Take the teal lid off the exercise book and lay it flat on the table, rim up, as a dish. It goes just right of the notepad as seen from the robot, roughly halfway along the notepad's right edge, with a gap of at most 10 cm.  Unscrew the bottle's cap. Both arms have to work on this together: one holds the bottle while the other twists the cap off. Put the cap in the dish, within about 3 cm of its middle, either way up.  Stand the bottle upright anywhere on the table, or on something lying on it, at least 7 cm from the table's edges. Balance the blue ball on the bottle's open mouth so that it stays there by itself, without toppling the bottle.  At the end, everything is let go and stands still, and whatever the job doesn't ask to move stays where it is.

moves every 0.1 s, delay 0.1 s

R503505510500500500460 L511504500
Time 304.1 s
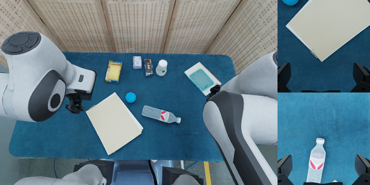C567 R570637287500600500488500401085e557554170 L447636301501600502488502401085e432554182

R505511519500499500460 L521509499
R511521537500496500460 L541517499500501502500
R515526547499493500460 L550522499500502503500
R517528554499489500460 L559525499500502504500
R515529555500487500467 L559525500501502504500
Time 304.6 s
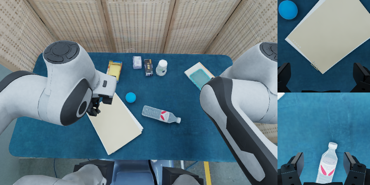C567 R575646302500600500496500400050e559548188 L464643300498600502485502401085e433552187

R515528555501487500476 L558525500501503505500
R516530554500486500485 L559525500500503505500
R516530555499486500493 L559526500500503506500
R515531556499486501500 L559526501501503506500
R514530555500486501500 L558526500501503506500
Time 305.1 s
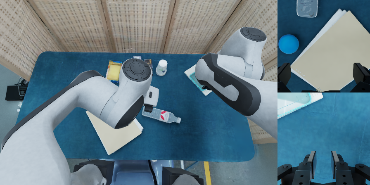C567 R583662330500600500521500402021e564548223 L495657299489599503479501402085e441547205

R515530554500487500500 L557526500501503505500
R515532554500487500500 L557527502501503505500
R515534554500486500500 L557528502501503506500
R515534552500487501500 L555529501501502506500
R514534549500488501500 L554530501501502505500
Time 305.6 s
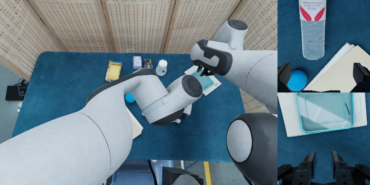C567 R591679357501600500546500411021e567561252 L524671297480598506473500404085e453549232

R511530541499492501500 L545528501501502504500
R509528534499495500500 L536525502501501503500
R505521520 L520519503
R503517511 L512516502
R502508503 L503508501
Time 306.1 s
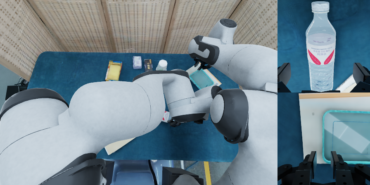C567 R595693373500600499555499417021e571577269 L542684297475597507471499404085e464559253

R502502502 L503503501
L501499502
hold
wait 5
R503510502500501500500
R507520504500502500500
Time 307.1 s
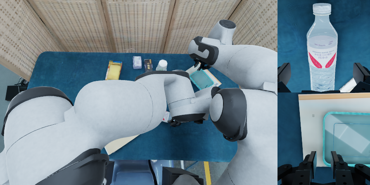C567 R596695374500600499555499416021e572579270 L543686297475597507471500404085e465560255

R508528506501503500500 L497512501
R505527506 L493525502
R500519503 L490539503
R499514502 L489543504
R500511502 L492534503
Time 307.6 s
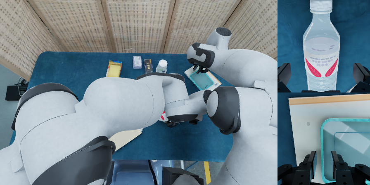C567 R598706375500600499553499415021e573585274 L540697298475597507471499404085e467563259

R500509502 L495527502
R500507502 L497517501501500500460
R500505502 L497513501500500500460
R500504502500501501479 L499507500500500499460
R500504502500501501479 L500502501500500499460
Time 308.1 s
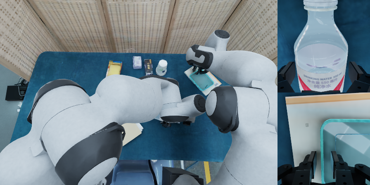C567 R598709375500600499553499415019e573587275 L537708299475596507471499404068e470568263

R500504502500501500482 L500499500500500499460
R499504500500500500491 L499499499500500500460
R500504500 L499499499500500500460
R500504500 L499499499500500500460
R500500500 L500496500
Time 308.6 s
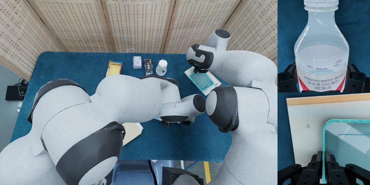C567 R598709375500600500552500415004e574587275 L537708299475597507471500404058e470568263

R500496500 L500492500
R500489500 L500485499
R500481500 L499481498
R500478499 L499482499
R500482499 L499485499
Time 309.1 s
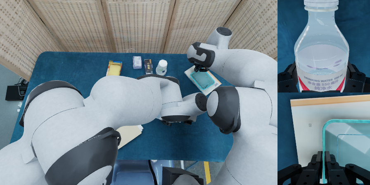C567 R598704376500600500552500415004e573585274 L537702299475597508471500404058e468565261

R500493499 L500493499
R500498500 L500497499
hold
hold
hold
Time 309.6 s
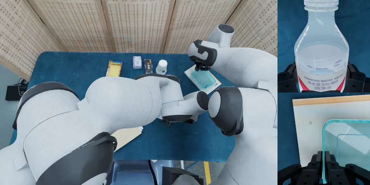C567 R598702375499600499552500415004e573583273 L537699299475597508471500404058e467564259

hold
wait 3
L499489502499500498490
L498477504499501495490
L492466515496503485490
L486465520493505477490
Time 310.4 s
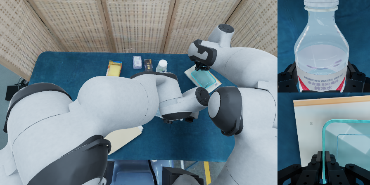C567 R598701375500600500552500415004e573583273 L538693301481598506470500405058e463561257

R492496494500502500496 L479474528490505472490
R483492488 L481482525490505474490
R486493489 L493490513493504482490
R477496483500511500496 L493490514493504483490
R486501488500511500496 L496492510496502488490
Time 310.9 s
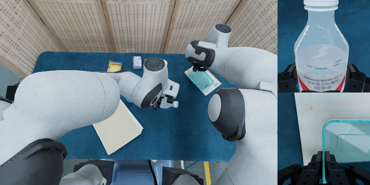C567 R592699372500600499548499412004e570578270 L530682312521597491462499407058e448554253

R471499480501513499496 L488490522493503481490
R464497477501523500496 L486491526490505477490
R457498467500528500496 L483487534486506470490
R455500469501529500496 L478490537486506471490
R459501471501529499496 L484490533486506472490
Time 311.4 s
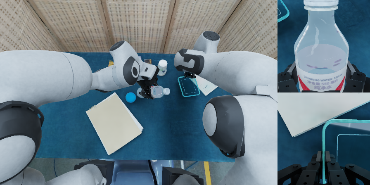C567 R575698360499600499511499401004e562570263 L522677326555579472455500411058e433560263

R459502470500529500496 L487492532486506474490
R458501470500528500496 L483493535486506474490
R458501470501528500496 L482498534487505478490
R458503470501529499496 L483501530488505481490
R459505470501529499496 L488507524492504489490
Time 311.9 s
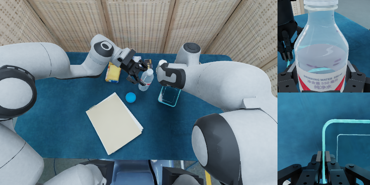C567 R553699345500600499458499409004e552563255 L513674342579537451448500415058e414585284

R460506472500528500496 L490512521495503493490
R465508475500523500496 L495516511498502498490
R469509478501518500496 L498515504
R476511484501512500496 L500514500
R482513486501507500496 L500511500
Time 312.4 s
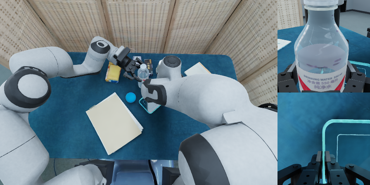C567 R534703332500600499424500435004e544560249 L510679349581525447445500416058e412601292

R491513494 L500510500
R495514498 L500510500
R498512499 L501506500
R499509501 L501504500
R500507501 L500503499
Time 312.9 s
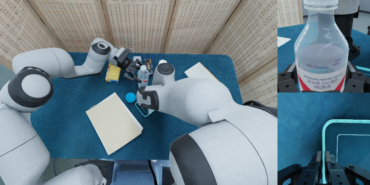C567 R530709329501600500421500438004e541562251 L510681350581525447445500416058e412602292

R499506501 L500503499
R499504501 L500503499
R499502501 L500503499
L500502499
hold
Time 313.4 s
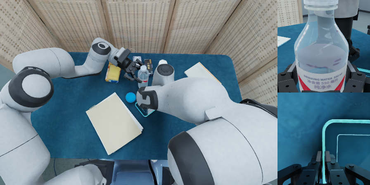C567 R530710329501600500421500438004e540563252 L510682349581525447445500417058e413602292

hold
hold
hold
hold
R500500500500500500518
R500500500500500500518
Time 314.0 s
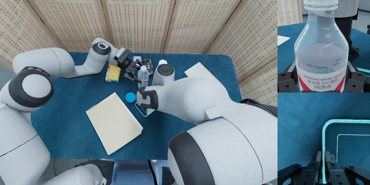C567 R530710329500600500421500438005e540563252 L510682349581526447445500417058e413602292

R500500500500500500516
R500500500500500500507
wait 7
R500495500
R500490500
R500477499499500500530
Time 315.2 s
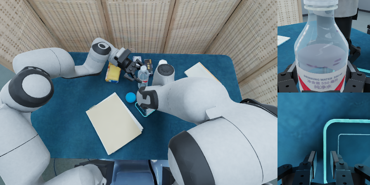C567 R530710329500600500421500438021e541562251 L510682349581526447445500417058e413602292

R500468498499500500530
R498452500500500500527
R497442502500500499518
R493435506499500499510
R489435509
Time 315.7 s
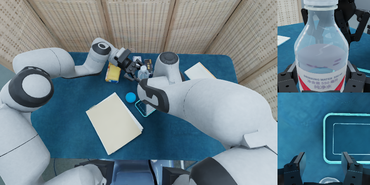C567 R528688331499600500421500438050e546555240 L510682349581526447445500417058e413602292

R483440516
R480443519
R475448525
R472451528
R473462528
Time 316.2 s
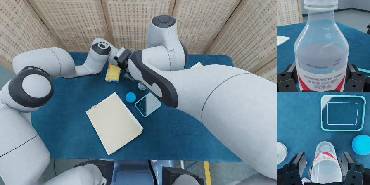C567 R519659339499600500421499438051e550551233 L510682349581526447445500417058e413602292

R475471526
R483489517
R489501511
R495506504
R498501502
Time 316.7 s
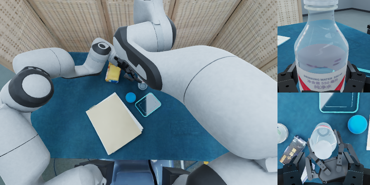C567 R509648350500600499422499438051e544555240 L510682349581526447445500417058e413602292

R500497500
R501499499
hold
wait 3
R501509499
R502517499
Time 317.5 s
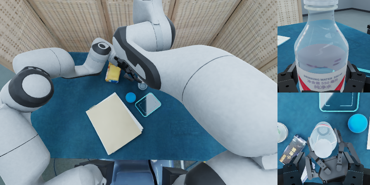C567 R508649351500600499421499438051e544555241 L510682349581526447445500417058e413602292

R502522500
R500519501
R499512501501500500460
R499509501501500500460
R499505500500500500460
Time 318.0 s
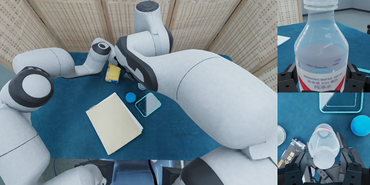C567 R509657351500600500421500438043e543556242 L510682349581526447445500417058e413602292

R500502500500500500462
R500500501500500500470
R500500501500500500470
R500500501500500500470
hold
R500500501500491501490
R500500501500482501490
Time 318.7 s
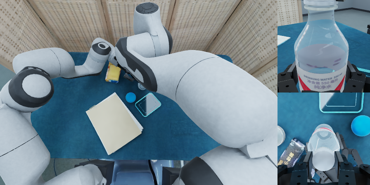C567 R509658351500600499423500436030e543557242 L510682349581526447445500417058e413602292

R500500501500468500490
R500500500500457500490
R500499500500454500490
R500499500500454501490
R500499500500454501490
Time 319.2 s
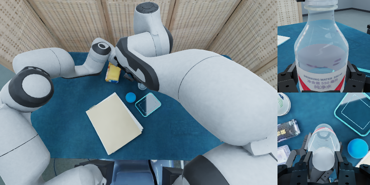C567 R509658351500600499481499402030e544557243 L510682349581526447445500417058e413602292

R500499500500454501490
R500499500500454500490
R500498500500454500490
R500497500500454500490
R500496500500454501490
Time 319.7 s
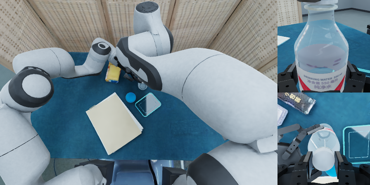C567 R509658351501600499556499417030e545557244 L510682349580526446445500417058e413602292

R500498499500463500490
R500499499500472500490
R500494499500486500490
R500489499500497500490
R500491499
